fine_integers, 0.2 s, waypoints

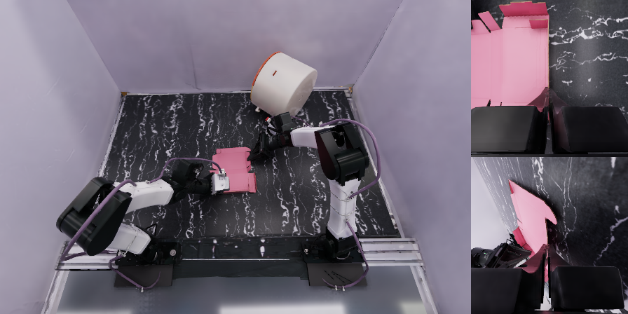R 366 -46 22, 10 78 -62, -2 -62 -79, 3. L 210 71 29, 12 -81 -58, -99 -5 -13, 1. Camera -127 16 856, 51 0 -86, -1 -100 0
36595,-4641,2228,-22356,773,-1069,295,20997,7088,2900,16736,-17051,10014,122

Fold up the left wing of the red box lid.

36554,-4457,2196,-22386,689,-1048,0,21046,7080,2921,16722,-17078,9893,0
